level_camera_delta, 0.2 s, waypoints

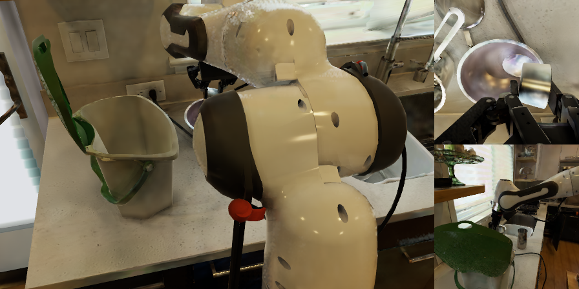R -6 548 857, -6 97 24, -97 0 -23, 32. Camera 770, 1 64 76, 100 -1 0

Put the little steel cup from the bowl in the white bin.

R482479461503527507469
